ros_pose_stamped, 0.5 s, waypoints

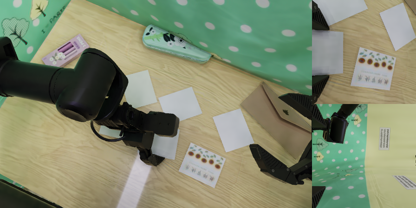R 349 -211 303, 22 96 17, 98 -22 0, 108. L 271 -62 4, 8 -43 -90, -98 -20 0, 88. Camera 184 -72 765, 23 9 -97, 38 -93 0
right_pose: {position: {x: 0.3494, y: -0.2113, z: 0.3026}, orientation: {x: -0.504, y: -0.401, z: -0.597, w: 0.478}}
right_gripper: {position: 0.1076}
left_pose: {position: {x: 0.2708, y: -0.0623, z: 0.0036}, orientation: {x: 0.754, y: -0.618, z: 0.173, w: 0.143}}
left_gripper: {position: 0.0879}

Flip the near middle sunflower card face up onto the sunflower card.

right_pose: {position: {x: 0.3449, y: -0.1974, z: 0.2786}, orientation: {x: -0.485, y: -0.397, z: -0.603, w: 0.494}}
right_gripper: {position: 0.1078}
left_pose: {position: {x: 0.2694, y: -0.0603, z: 0.0257}, orientation: {x: 0.737, y: -0.615, z: 0.209, w: 0.188}}
left_gripper: {position: 0.0772}
